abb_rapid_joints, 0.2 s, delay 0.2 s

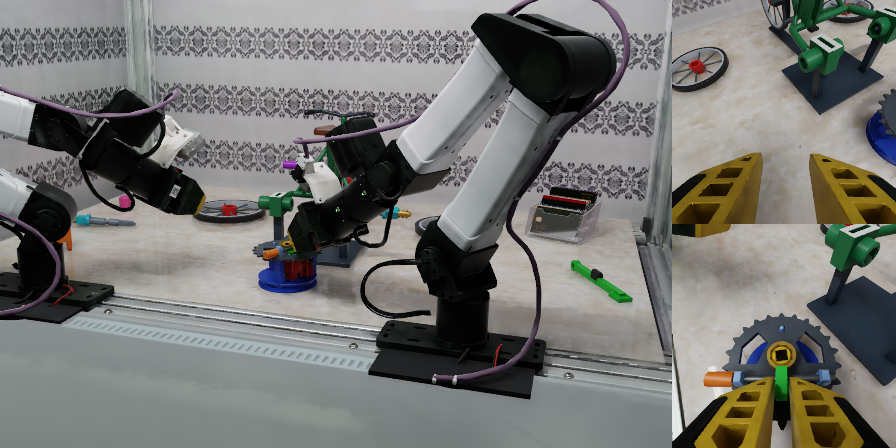R joints 61 60 13 13 -2 0, 148 -43 75, 40 73 -56, 88 -48 0, 8. L joints -63 31 15 -22 -32 -16, 180 156 112, 78 -34 -52, -45 -89 -9, 30. Camera -865 -412 398, 92 29 -27, 30 -95 1
T_ROB_R: MoveAbsJ [60.7,60.2,13.1,13.2,-1.6,0.0], vmax, fine, tool0;
T_ROB_R: g_MoveTo 7.9;
T_ROB_L: MoveAbsJ [-62.8,30.6,14.9,-21.8,-32.1,-15.7], vmax, fine, tool0;
T_ROB_L: g_MoveTo 29.6;

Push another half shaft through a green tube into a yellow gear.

T_ROB_R: MoveAbsJ [61.5,60.6,11.9,14.8,-1.0,0.4], vmax, fine, tool0;
T_ROB_R: g_MoveTo 0.0;
T_ROB_L: MoveAbsJ [-11.9,35.1,20.4,-36.5,16.8,35.8], vmax, fine, tool0;
T_ROB_L: g_MoveTo 30.1;
